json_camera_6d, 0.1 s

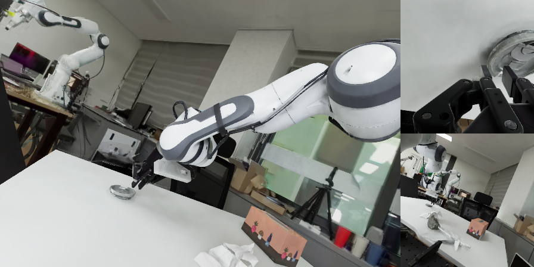R -221 181 700, -65 71 27, -68 -38 -63, 23. Camera 261, 44 -90 7
{"arm": {"position": [-0.221, 0.181, 0.700], "rotation": [0.353, 0.590, -0.726, -0.676, -0.376, -0.634], "gripper": 0.023}}

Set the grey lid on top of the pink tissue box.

{"arm": {"position": [-0.220, 0.182, 0.699], "rotation": [0.356, 0.589, -0.726, -0.675, -0.375, -0.636], "gripper": 0.023}}
